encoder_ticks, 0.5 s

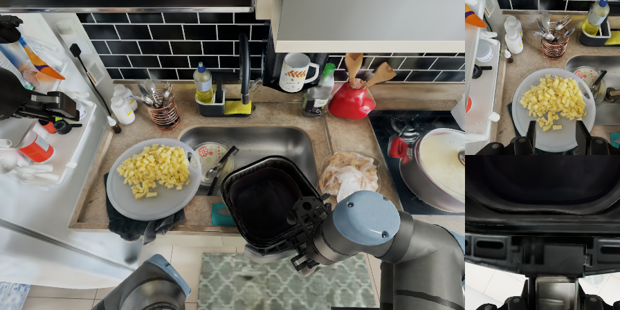R joints -19 -50 -149 -70 92 41, 186 -155 109, -2 3 -100, 49 -87 -3, 43. L joints -45 -53 -111 -86 70 41, 375 354 423, 47 -3 -88, -1 -100 3, 45. Camera 79 27 756, 53 2 -84, 2 -100 -1
1827,1476,352,1255,3094,2512,43,1531,1440,787,1066,2839,2510,45

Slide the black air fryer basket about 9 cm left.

1859,1411,371,1303,3093,2545,3,1531,1440,787,1066,2839,2510,45
